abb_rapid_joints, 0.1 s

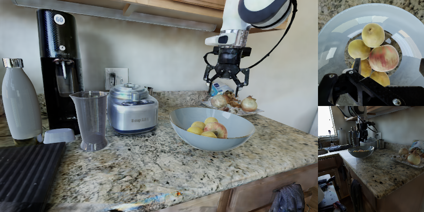R joints 12 1 10 -119 0 121 -104, 512 212 183, 1 0 -100, -81 -59 0, 88. Camera 79 658 307, 87 -38 -30, -39 -92 6
MoveAbsJ [12.4,0.8,10.1,-119.1,0.2,121.5,-104.1], vmax, fine, tool0;
g_MoveTo 88.0;

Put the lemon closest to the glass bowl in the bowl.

Stop;
